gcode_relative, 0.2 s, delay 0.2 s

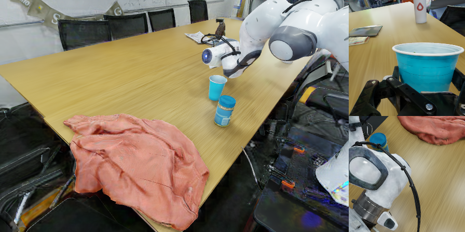R 606 -479 145, -15 -95 -28, -97 19 -15, 83. Camera 260 678 570, 44 -66 -61, -80 -59 6

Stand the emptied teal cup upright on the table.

G91 G1 X12.6 Y25.8 Z7.0 A-1.3 B-4.2 C-0.5 S83.3
